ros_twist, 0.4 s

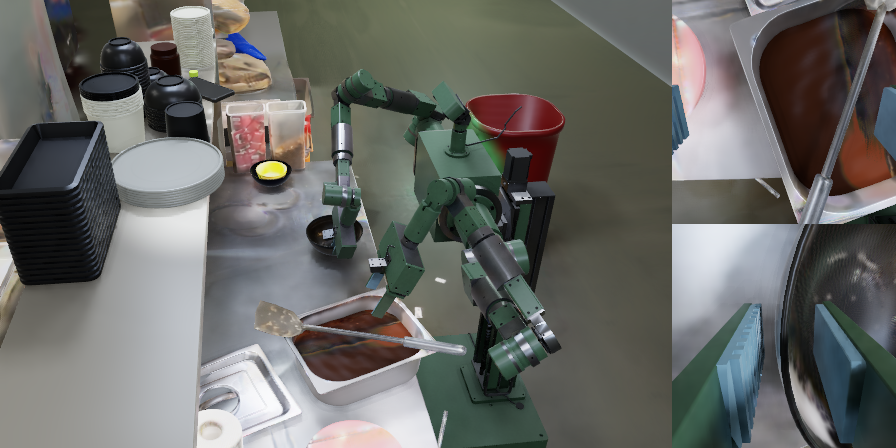R 328 -26 66, 13 -44 -89, 1 -90 44, 23. L 299 487 308, 41 0 -91, -1 -100 0, 85. Camera 500 1560 1243, -9 -82 -56, -99 11 0

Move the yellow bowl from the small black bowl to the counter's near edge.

right_twist: {linear: {x: 0.001, y: 0.014, z: 0.027}, angular: {x: 0.00, y: 0.00, z: 0.00}}
right_gripper: {position: 0.022}
left_twist: {linear: {x: 0.000, y: 0.000, z: 0.000}, angular: {x: 0.00, y: 0.00, z: 0.00}}
left_gripper: {position: 0.086}
